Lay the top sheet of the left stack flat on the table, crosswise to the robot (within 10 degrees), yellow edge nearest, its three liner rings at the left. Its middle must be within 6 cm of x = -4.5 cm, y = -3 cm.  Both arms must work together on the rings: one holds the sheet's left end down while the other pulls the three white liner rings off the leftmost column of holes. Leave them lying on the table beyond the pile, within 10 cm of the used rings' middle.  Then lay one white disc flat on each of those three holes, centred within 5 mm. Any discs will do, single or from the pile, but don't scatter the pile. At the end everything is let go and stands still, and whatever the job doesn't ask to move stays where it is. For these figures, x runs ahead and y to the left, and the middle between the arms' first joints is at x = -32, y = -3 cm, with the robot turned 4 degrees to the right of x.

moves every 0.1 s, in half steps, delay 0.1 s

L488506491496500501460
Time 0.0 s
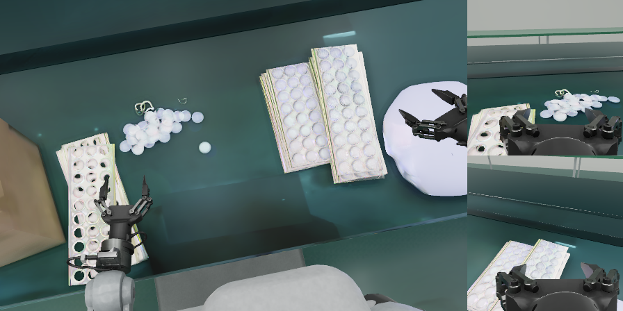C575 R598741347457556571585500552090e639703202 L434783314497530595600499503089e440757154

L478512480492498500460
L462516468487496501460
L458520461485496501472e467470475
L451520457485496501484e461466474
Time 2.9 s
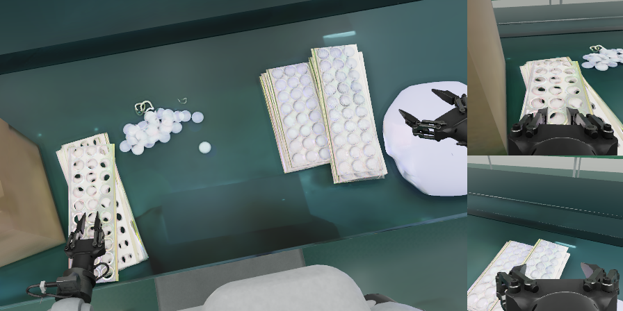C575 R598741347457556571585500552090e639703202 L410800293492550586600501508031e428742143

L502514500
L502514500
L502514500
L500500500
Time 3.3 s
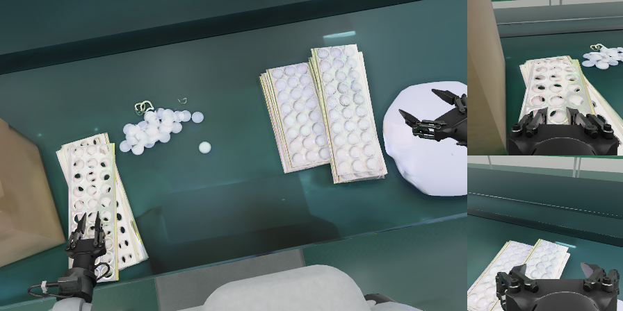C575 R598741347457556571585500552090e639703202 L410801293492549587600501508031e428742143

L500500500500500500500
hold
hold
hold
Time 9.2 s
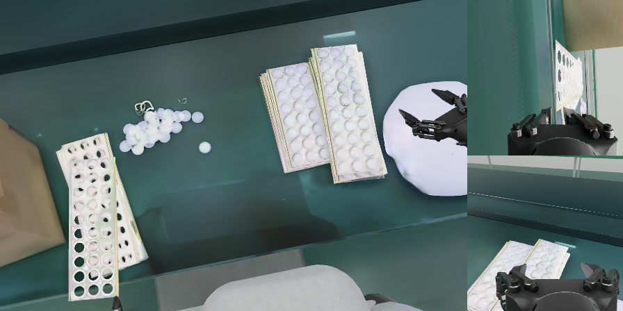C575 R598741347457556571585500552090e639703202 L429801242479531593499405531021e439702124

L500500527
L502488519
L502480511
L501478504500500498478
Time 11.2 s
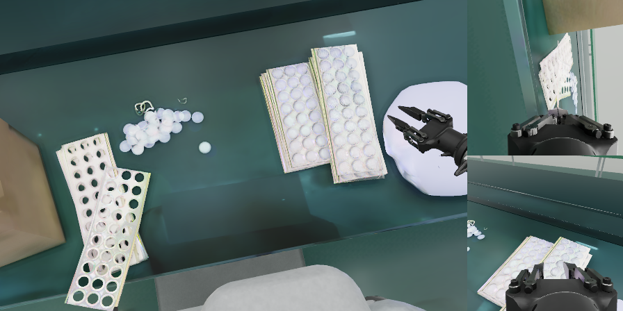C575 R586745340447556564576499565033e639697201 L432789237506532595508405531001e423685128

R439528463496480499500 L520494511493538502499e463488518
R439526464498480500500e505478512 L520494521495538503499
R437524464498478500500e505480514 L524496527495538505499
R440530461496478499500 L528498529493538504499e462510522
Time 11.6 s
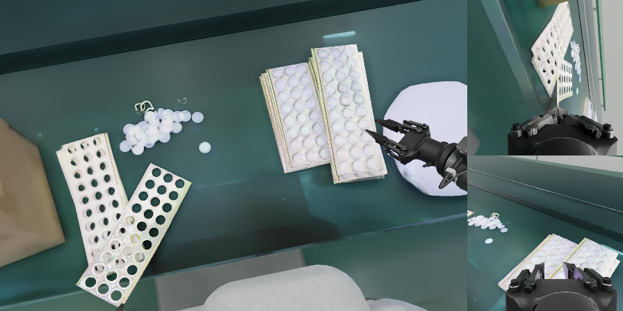C575 R574750333438556555566499575032e639695202 L437788240531537588519407532001e412683133

R439526463498478500500 L530498530493538504499e470518515
R439526463498478500500 L527498540496538507499
R439524463499478498500 L531500542496540507499
R437526462499478498500 L537502544496540507499e443536542
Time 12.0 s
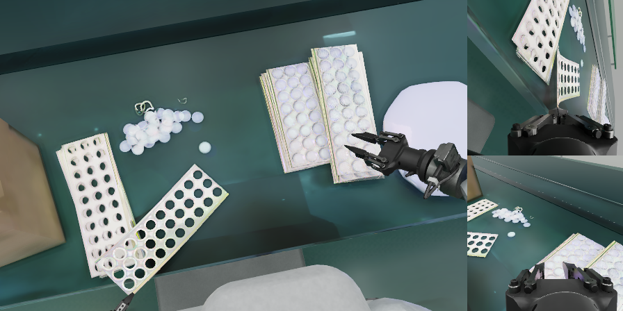C575 R563755326432557545554499584032e641693206 L443790245553543573531410531001e402686139

R437524462498478500500 L539504544496538507499e438538551
R438526460498478500500 L542506549498538508499
R443524463498478500500 L544508548499536506499
R461516476498486500500 L530504530499522504499
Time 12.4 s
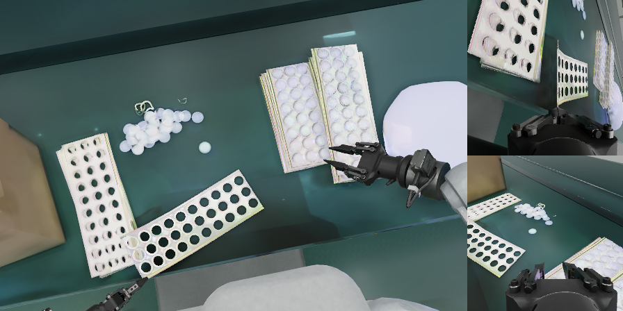C575 R551759319426558534541498591032e642693211 L451791254568549555543413524001e387692152

R470512480498490500500 L524506520500518502499e447498574
R470512480500490500500 L526508521498518501499e442494587
R469512482500488500500 L524510520499518504499
R475510486500490500500 L517510514500514502499
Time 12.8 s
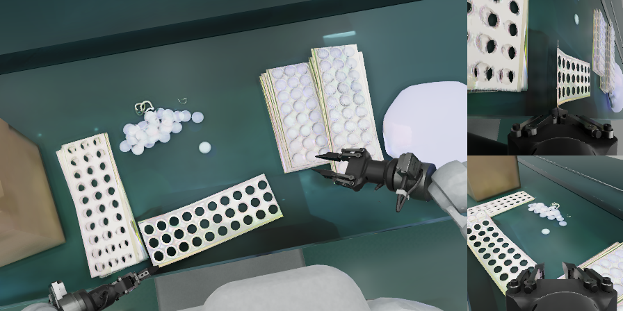C575 R544762315424559528533499594032e643692215 L457792259574550544548414518001e376694167

R482508489500494500500 L512506511500510502499
R486508488498496500500 L508506510500506502499
R486506490498496500500 L510504511498506501499
R486506490500494500500 L510506511498508501499e483496545
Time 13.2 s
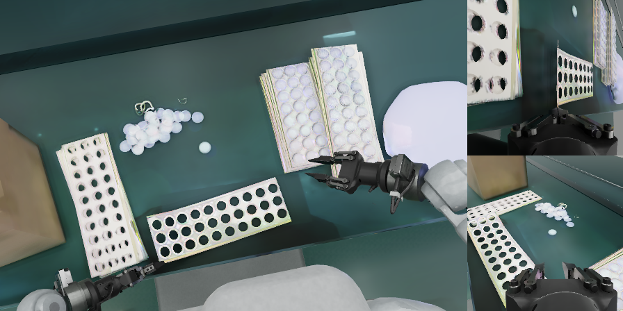C575 R541763313423559524529499596032e643692218 L460794262576551539550415515001e372694177

R488506491 L510506509500508500499
R488506491500496500500 L508506508500508502499
R489506493 L505506503
R495504497
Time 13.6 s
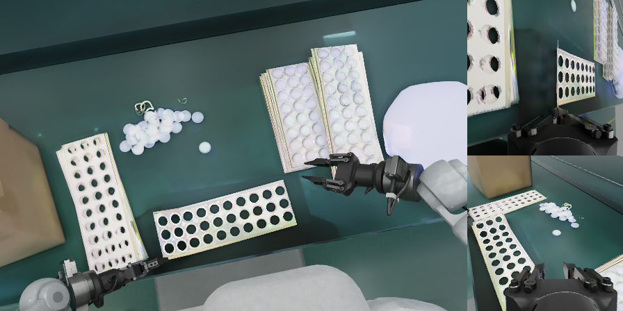C575 R539764312422559522527499596032e644692220 L462795264578552535551415513001e369694184

R497502497
hold
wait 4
R485506492498496500500 L498500500500500500515
R471512485498492500500 L496500499500500500515
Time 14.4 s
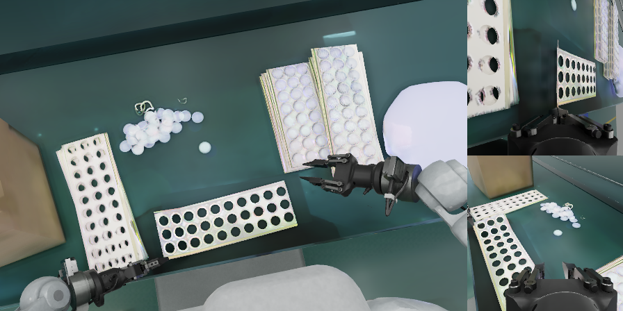C575 R538764311422559522526499597032e644692221 L462795264578553534552415513002e369694185

R454518477500488500500 L486504497500500500512
R443524472500486500500 L479510495
R436526466498484500500 L466508494
R435526464498482500500 L460500488500502502500
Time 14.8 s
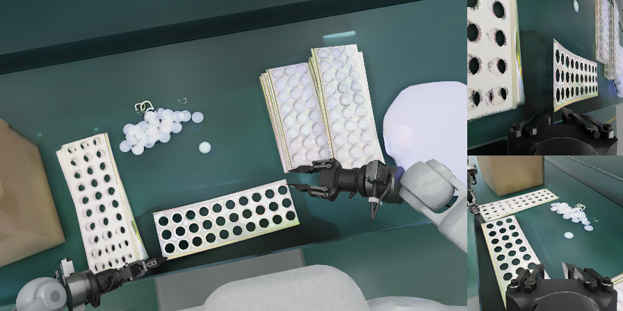C575 R529768307421559516519499598032e644692229 L459796263578552534551415512015e369694183

R437524464498482500500 L470488495500504516500
R436526466498484500500 L485478503501508529500
R436526466498484500500 L506468508503514532528
R435526464498484500500 L512476509502514533528e497490503
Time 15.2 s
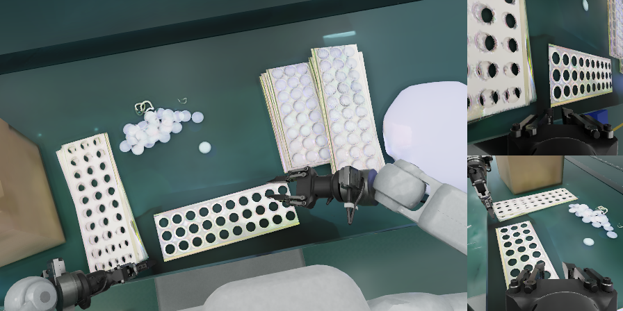C575 R517773301420560507508499600032e643693243 L452795261570565530564424512020e373695175

R437524464500484500500 L518488511500514533518e486488534
R437524462500482500500 L521500507500514535505
R437526464498482500500 L521502507500514535500
R436528466499484498500 L522500510500516533500
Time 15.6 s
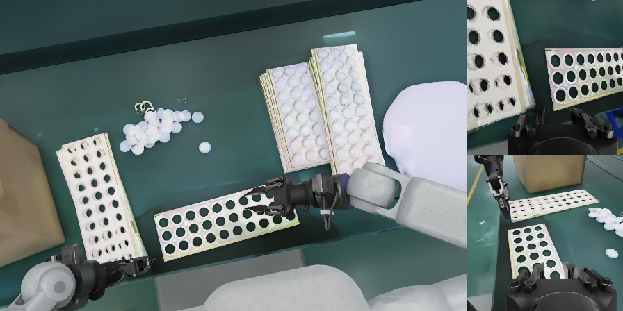C575 R504778295420560498497499600032e639694258 L453796263552582524583445506043e370694182

R436528466499484498500 L520502509500516533500
R437526464498484500500 L520504509498514533500
R438528466498484500500 L520504509498516534500
R438530466498484500500 L518504511500516535500
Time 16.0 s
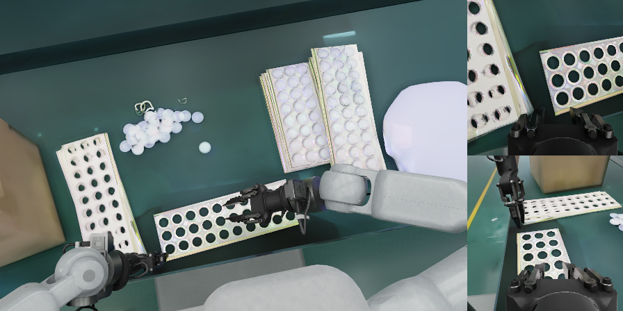C575 R492783289421560490487499599032e632697275 L455798266531593518595468499043e366693204

R439532471499488498500 L518504509500516533500
R439534473499490498500 L519506507498516533500
R438536475500492500500 L516506504498512526500
R445538480 L511504505500508518500
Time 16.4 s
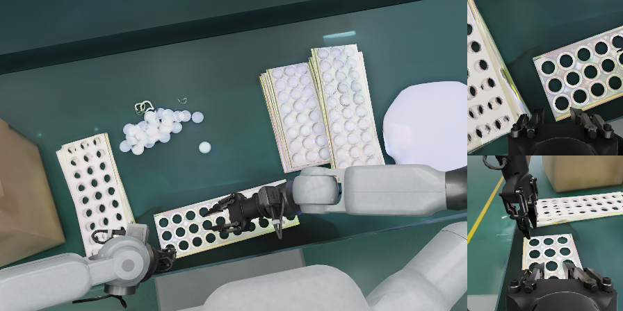C575 R480790284422561484480500598032e621702289 L457799268509598516599493489043e369692236

R465526483 L505504503500504510500
R472522489 L506502501
R473522493 Le505494512
R475522494 Le504492509
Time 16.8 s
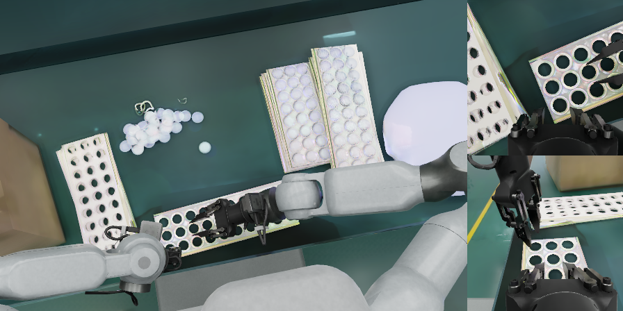C575 R472795281422561483479500598032e613707295 L458799268502599515599500487043e373692247

R479518495
R484514498
R490512498
R496514501
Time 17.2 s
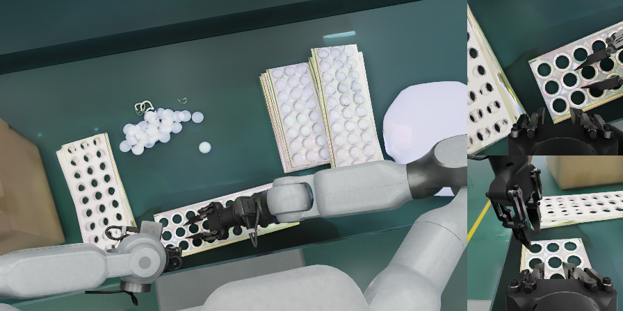C575 R468798280422561483478500598032e609711298 L459799268502599515599500487043e373692248

R498516501
R497516503
R498516501
R500512502
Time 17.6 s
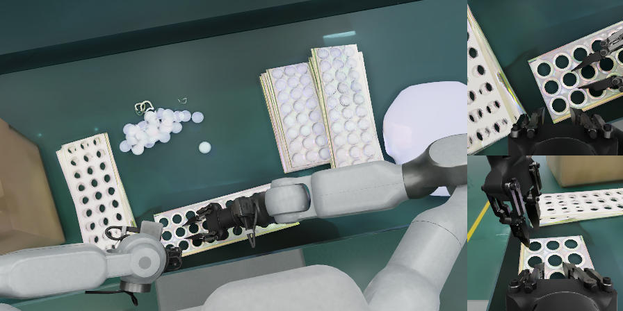C575 R467801280422560483478500598032e608712299 L459799268503599515599499487043e373691248

R504510501
R506508501
R505508503
R505508503
R506508501
R506508501
R504508501
R504508501
R503508503 L502504500
R504508501 L504510501
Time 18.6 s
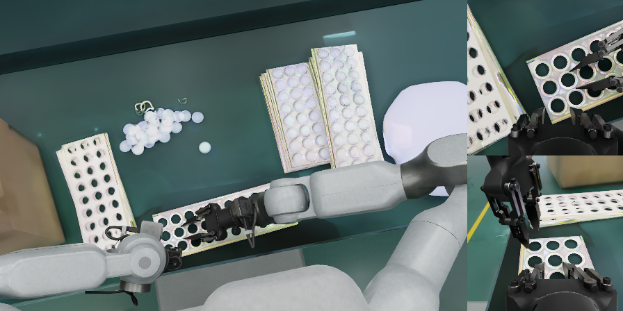C575 R467801280422560483478500598031e607713299 L459799268503599515599499487043e374692248

R506508501 L502510499
R506508501 L500512498
R504508501 L502514499
R504508501 L500512498
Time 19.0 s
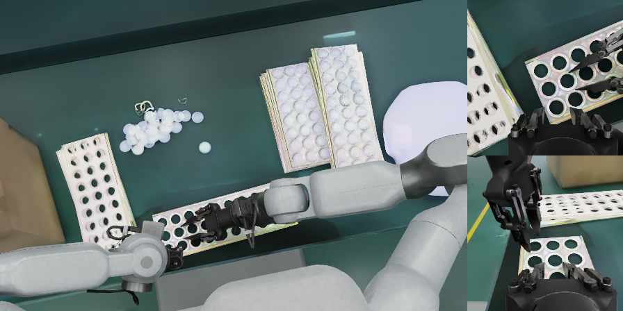C575 R467801280422560483478500598031e607713299 L459801269503599515599499487043e374692249

R506508501 L500508498
R506508501 L500508498e506496510
R506508501 L500508498e505496512
R504508501 L498506500
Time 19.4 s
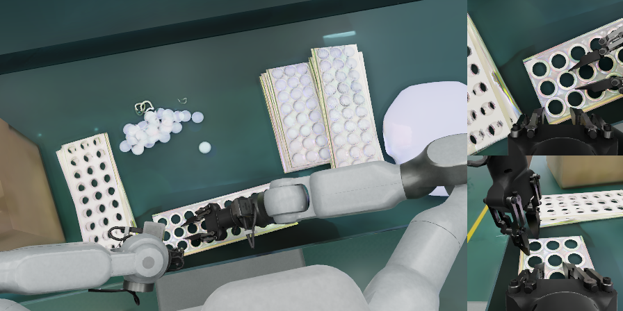C575 R467801280422560483478500598031e607713299 L459803268503599515599499487043e375693250

R504508501 L498508501
R506508501 L500500500
R506508501
R506508501
R504508501 L498498500
R504508501 L498496500
R506508501
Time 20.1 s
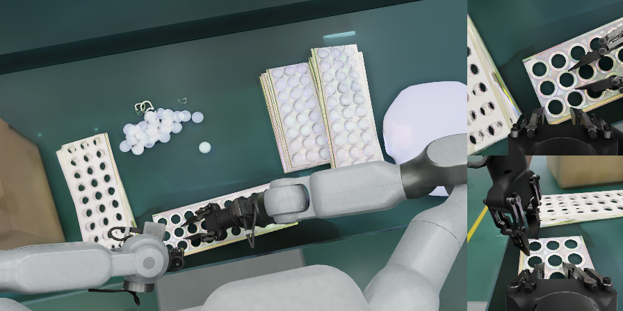C575 R467801280422560483478500598031e607713299 L459803268503599515599499487043e375692251

R506508501
R506508501
R504508501 L500498500
R504508501 L498500501500502500500
R506508501 L498502501500502500478
R506508501 L500502502500500500478
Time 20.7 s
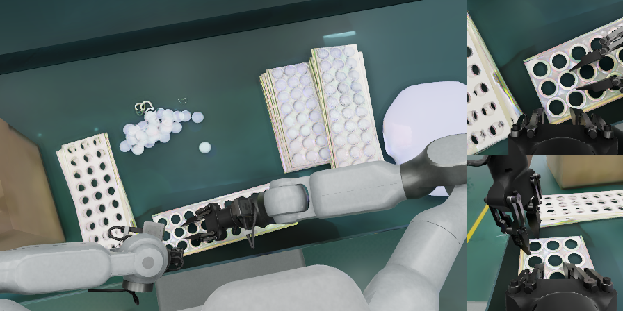C575 R467801280422560483478500598031e607713299 L459803268503599515599499486040e375692250

R506508501 L500500500500500500485
R504508501 L500500500500500500492
R504508501 L500500502500500500492
R506508501 L502500500500500500492
R506508501 L502492500
R506508501 L500484500
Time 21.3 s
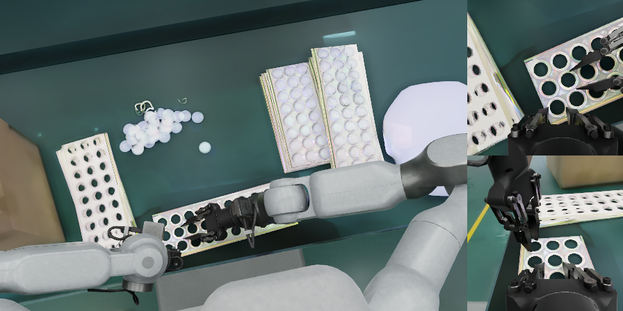C575 R467801280422560483478500598031e607713299 L459803269502599515599500486030e375691250

R504508501 L502462500
R504508501 L502444500
R506508501 L501460504
R506508501 L501486504
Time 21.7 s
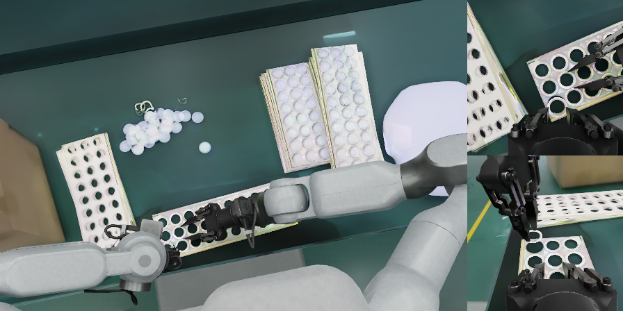C575 R467801280422560483478500598031e607713299 L459796268502599515599500486030e374688248

R506508501
R504508501
R504508501
R506508501
R506508501
R506508501
R504508501 L494500515
R504508501 L489500530
R506508501 L479498554504496501490
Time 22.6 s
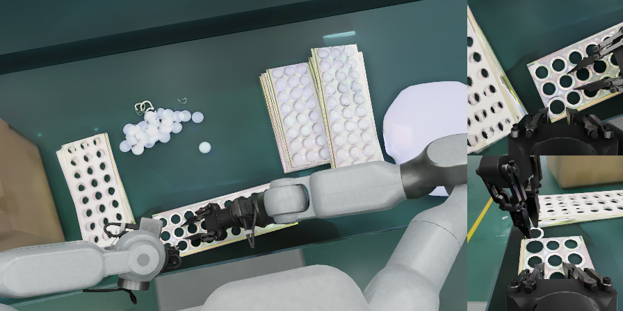C575 R467801280422560483478500598031e607713299 L459795270503599515599499485030e374687248

R506508501 L474498566504494501490
R506508501 L473500570504494501490
R506508501 L472500571504494499490
R504508501 L473498570504496499490
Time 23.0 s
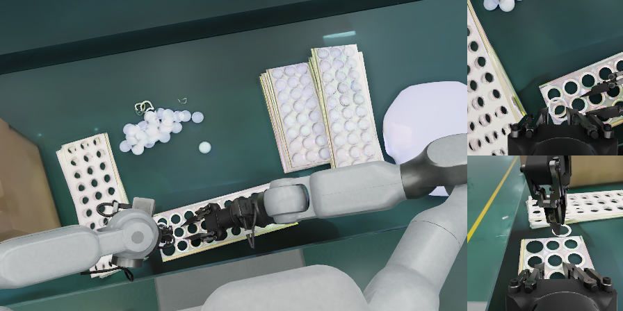C575 R467801280422560483478500598031e607713299 L454794282502599517599500488030e373685247

R504508501 L470498571504494501490
R506508501 L470498571504494501490e507480512
R506508501 L470500571e511476515
R506508501 L469500569503496503490
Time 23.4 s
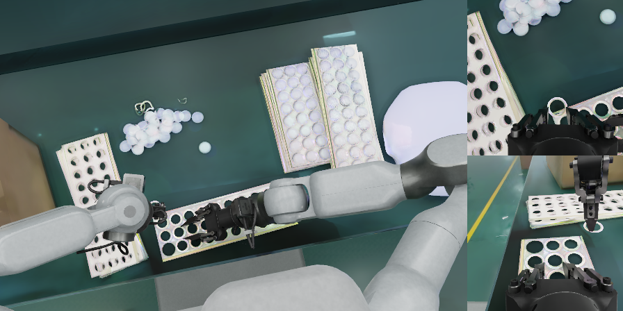C575 R467801280422560483478500598031e607713299 L450794295503598519600499490030e374683247

R504508501 L469500569504494501490
R504508501 L471500567
R506508501 L470498571504496501500e514478520
R506508501 L500500500500500500500
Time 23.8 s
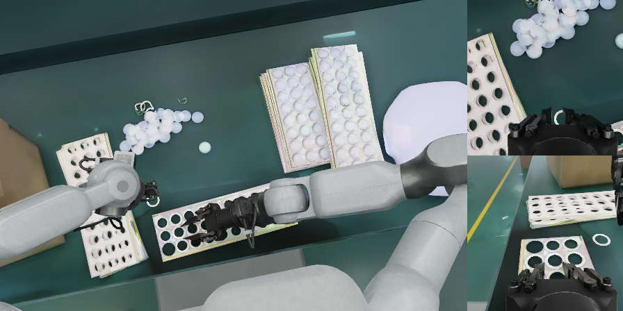C575 R467801280422560483478500598031e607713299 L445794308502598520600499492019e375681250

R506508501 L500500500500500500500
R506508501 L501502502
R504508501 L494500515
R504508501
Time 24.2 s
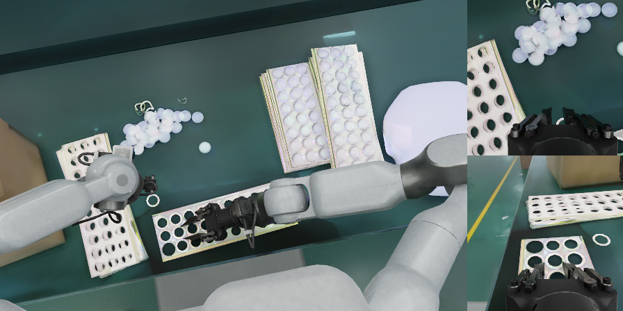C575 R467801280422560483478500598031e607713299 L444794310502598521600499493019e376679251

R506508501
R506508501 L502504492498500500524
R506508501 L506508483496502501524
R506508501 L509510473493502502516
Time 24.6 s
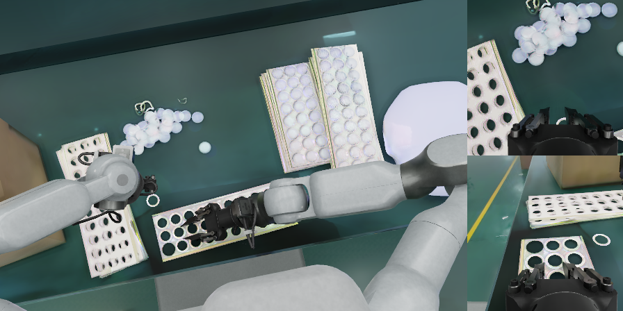C575 R467801280422560483478500598031e607713299 L445794310502598521600499492033e377678252

R506508501 L511512472494502501500e511484515
R504508501 L508510475494502501500e511480513
R504508501 L502506482
R506508501 L503504486
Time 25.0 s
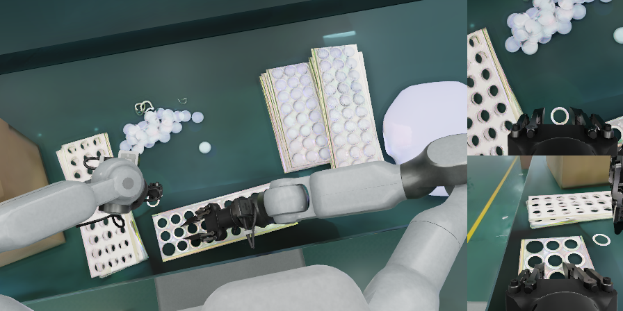C575 R467801280422560483478500598031e607713299 L447796305502599516600499491042e378676254

R506508501 L506506485498502501500
R506508501 L506506485496502501500e511486513
R506508501 L504508483e513482514
R506508501 L500504492
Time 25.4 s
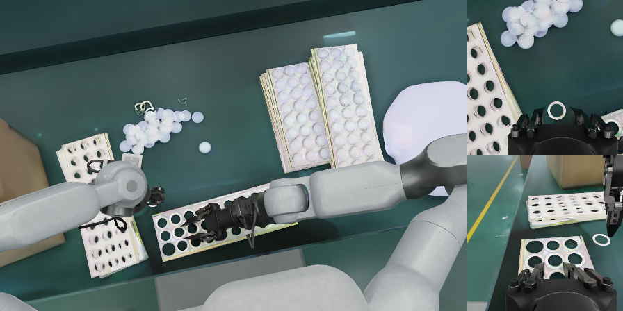C575 R467801280422560483478500598031e607713299 L448796302502599515600500490042e379675255

R506508501 L499502494
R506508501
R506508501
R506508501
R504508501
R506508501
R506508501
R506508501
R506508501 L500506500
R506508501 L499512498
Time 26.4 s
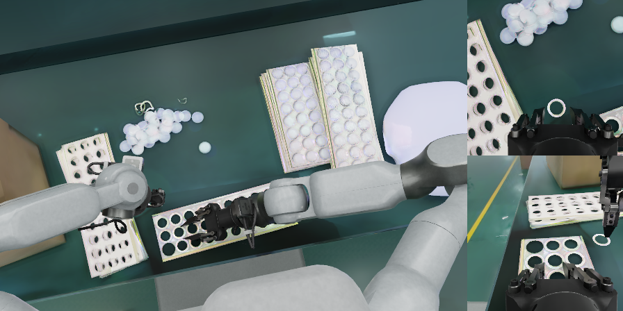C575 R467801280422560483478500598031e607713299 L448797301502599514600500490042e380674256

R506508501 L499510498
R506508501 L499512498e508494510
R506508501 L499514498e509494513
R506508501 L494510499
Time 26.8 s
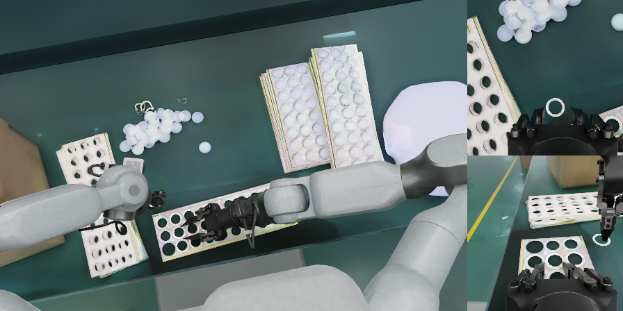C575 R467801280422560483478500598031e607713299 L448799300502599514600499490042e381674257

R506508501 L496510501
R506508501 L498512501
R506508501 L498510500
R506508501 L498512500
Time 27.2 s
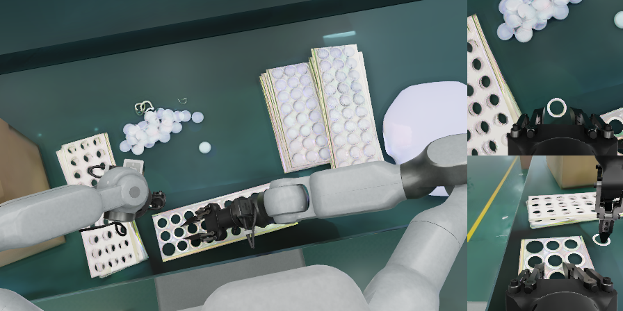C575 R467801280422560483478500598031e607713299 L448801300502599514600500490042e381674258

R506508501 L498516501e509496513
R506508501 L498512500e511494513
R506508501 L496506501
R506508501 L497504503
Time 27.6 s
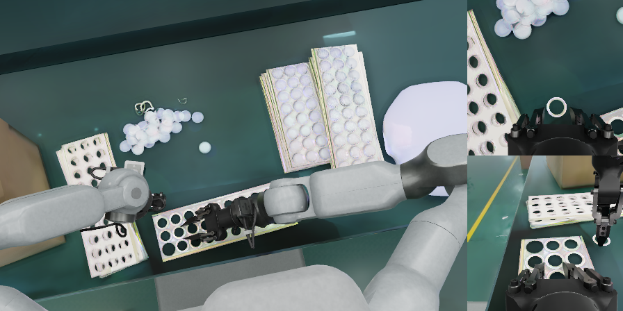C575 R467801280422560483478500598031e607713299 L448803300502599514599500490042e382674259

R506508501 L498508501
R506508501 L498510501
R506508501 L498510500
R506508501 L500510500
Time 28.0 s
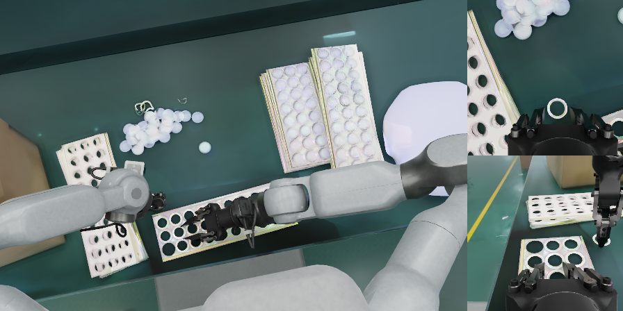C575 R467801280422560483478500598031e607713299 L448804300502599514599500490042e383674260

R506508501 L500500500
R506508501 L500500500
R506508501
R506508501
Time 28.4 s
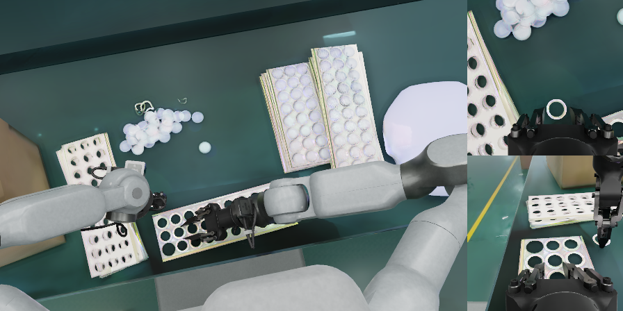C575 R467801280422560483478500598031e607713299 L448804300502599515600500490042e383674260

R506508501
R506508501
R506508501 L498502500
R506508501 L497504497
R506508501 L497504495498502500478
R506508501 L497504495498502500478
R506508501 L495504497500500502485
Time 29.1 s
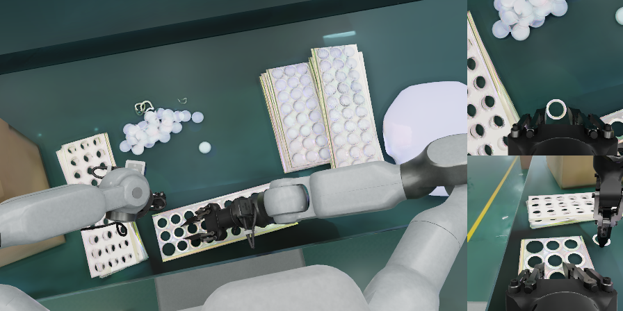C575 R467801280422560483478500598031e607713299 L448804300502599514599499489033e383674260

R506508501 L494502499500498502492
R506508501 L497502497500498502492
R506508501 L497502497500500500491
R506508501 L497494497
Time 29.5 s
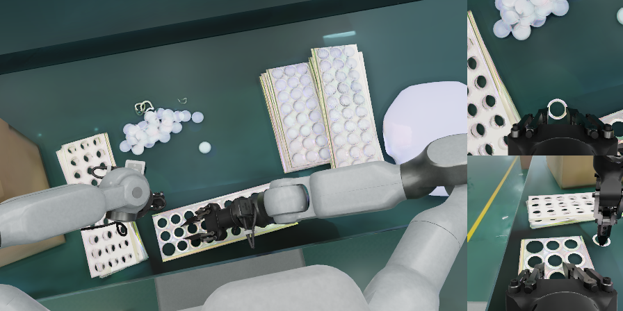C575 R467801280422560483478500598031e607713299 L448804300502599514599500490030e383674260

R506508501 L497486497
R506508501 L500462498
R506508501 L504442501
R506508501 L505458505e503468488
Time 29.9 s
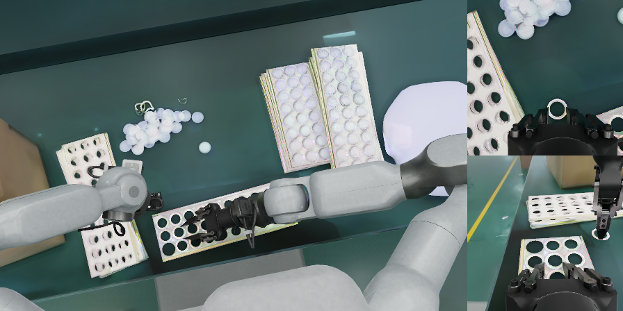C575 R467801280422560483478500598031e607713299 L447799299501599513599500490030e382672258

R506508501 L505484503e504482499
R506508501
R506508501
R506508501
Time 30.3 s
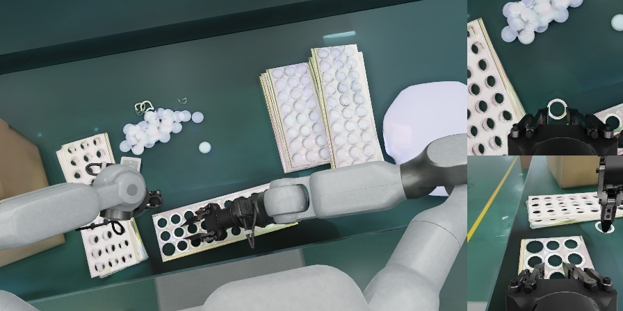C575 R467801280422560483478500598031e607713299 L447796300502599514599500490030e382668257

R506508501
R506508501
R506508501
R506508501
R506508501 L494498517
R506508501 L488498532502498500490
R506508501 L478496556504496501490
R506508501 L476496566504496499490
R506508501 L472498571506494499490
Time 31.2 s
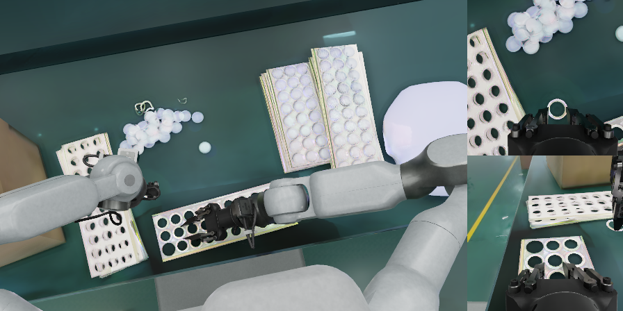C575 R467801280422560483478500598031e607713299 L445795307502599515600500491030e383668258

R506508501 L471500569506494501490e516488518
R506508501 L471498569506496501490e521484522
R506508501 L466496570506496501490
R506508501 L466498570506494501490
